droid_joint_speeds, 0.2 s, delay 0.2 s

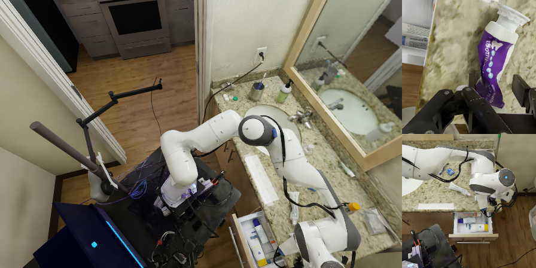R joints -25 62 -74 -107 83 108 -23, 638 105 32, 9 27 -96, 29 91 29, 49. Camera 296 -186 996, -35 39 -85, 74 67 0

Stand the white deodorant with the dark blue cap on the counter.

[0.00, -0.01, -0.01, 0.00, -0.02, -0.01, 0.00, 0.43]
